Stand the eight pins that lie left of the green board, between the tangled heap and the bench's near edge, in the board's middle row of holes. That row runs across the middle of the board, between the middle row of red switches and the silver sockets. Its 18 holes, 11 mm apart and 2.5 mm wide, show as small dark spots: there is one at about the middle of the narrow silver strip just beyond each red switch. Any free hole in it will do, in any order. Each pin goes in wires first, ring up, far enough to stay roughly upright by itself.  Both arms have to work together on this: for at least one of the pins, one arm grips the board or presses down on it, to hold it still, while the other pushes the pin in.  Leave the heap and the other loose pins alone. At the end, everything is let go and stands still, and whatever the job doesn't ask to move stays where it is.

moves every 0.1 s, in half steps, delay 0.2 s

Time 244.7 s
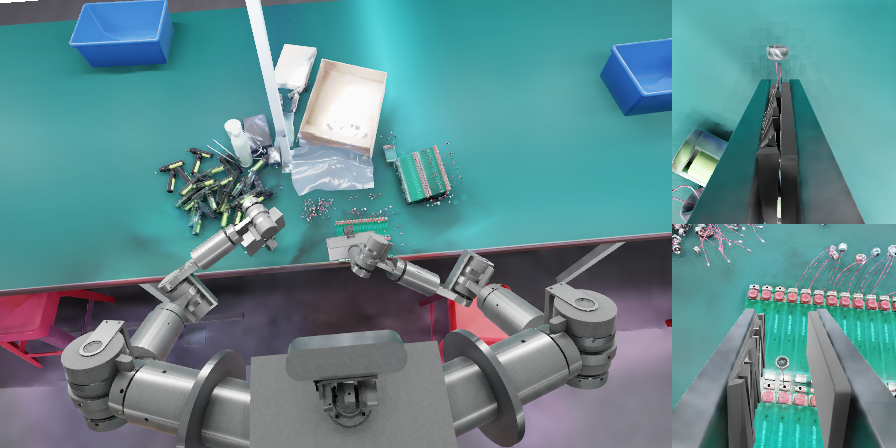C563 R503824411488566574599499517017e588796343 L431839400500600500431500427001e376782345

hold
hold
hold
hold
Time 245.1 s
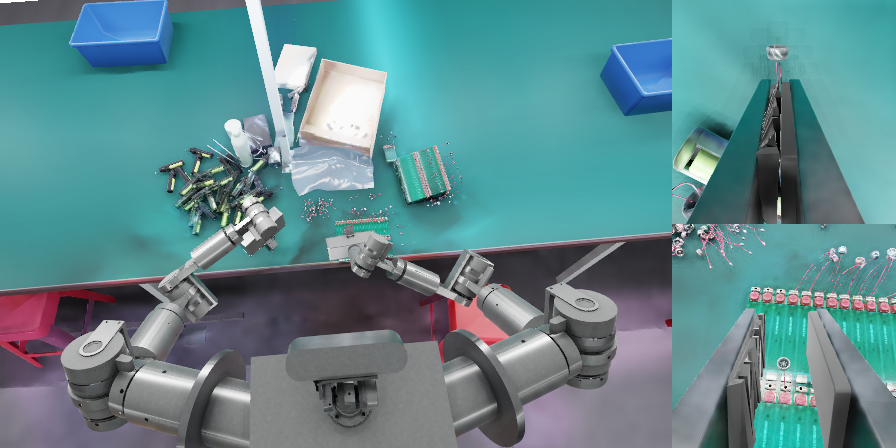C563 R502824411488566574599499517017e588796344 L431839400500600500431500427001e376782346

hold
R498502498498500502500e504500500
R492510495491496509500e512502503
R487520493484492517500e525506507
R483522488480492522500e533508507
R479516484475492530500e541508508
R480506482472492535500e549510509
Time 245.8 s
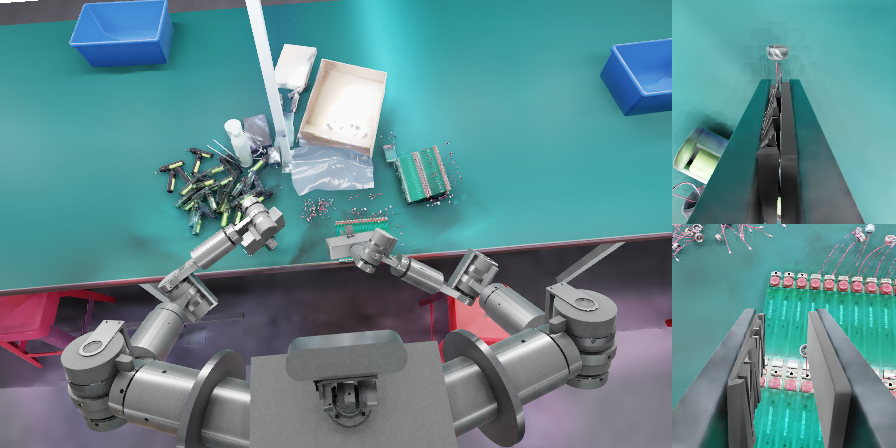C563 R500826409478571567597510521017e592797345 L431839400500600500431500427001e376782346

R479492484472492539500e553508509
R481476486472494541500e555508509
R489462491474496542500e554506507
R493454493478498538500e550506505
